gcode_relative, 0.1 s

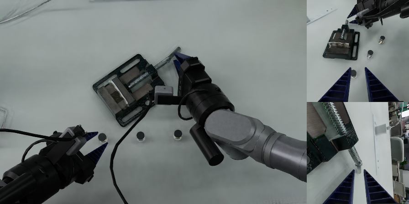R 569 -56 30, 78 38 -50, 55 -4 83, 22. L 357 133 96, 53 -64 -56, -77 -64 0, 32. Camera 189 20 1012, 26 -1 -96, -5 -100 0

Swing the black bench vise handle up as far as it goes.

T1 G91 G1 X4.4 Y0.7 Z-2.4 A-0.1 B0.0 C-0.1 S22.0
T2 G91 G1 X0.0 Y0.0 Z0.0 A0.0 B0.0 C0.0 S31.5
